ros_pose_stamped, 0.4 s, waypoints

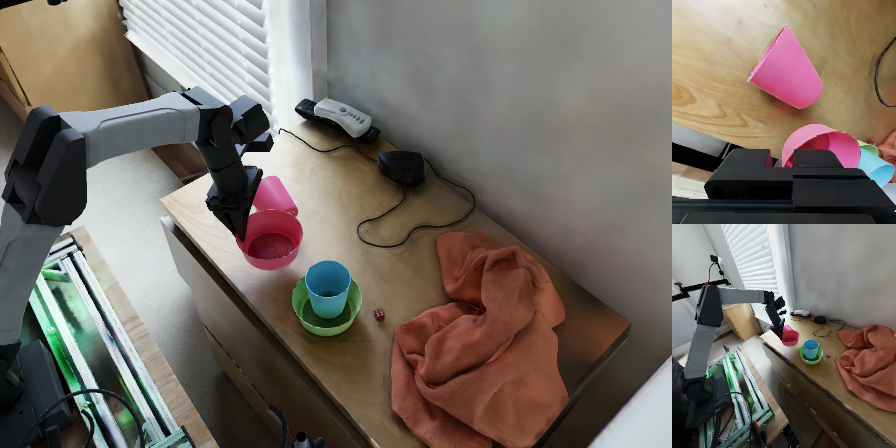R 435 55 78, 14 -17 -98, 66 -72 22, 3. Camera 236 -585 881, 34 55 -76, 85 -53 0
pose: {position: {x: 0.4349, y: 0.0552, z: 0.0784}, orientation: {x: 0.927, y: 0.359, z: 0.036, w: 0.104}}
gripper: {position: 0.0031}

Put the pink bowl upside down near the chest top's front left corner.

pose: {position: {x: 0.3839, y: 0.1553, z: 0.0931}, orientation: {x: 0.788, y: 0.606, z: 0.072, w: 0.082}}
gripper: {position: 0.0000}
